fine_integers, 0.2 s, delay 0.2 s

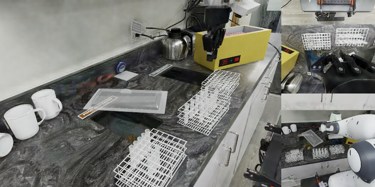R 427 50 176, -1 -1 -100, -11 99 0, 27. Camera 105 671 414, 66 -57 -49, -68 -73 -7
42669,5045,17574,1776,-31270,79,2679

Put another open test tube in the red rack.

40720,9640,12663,1536,-31373,-9,2670
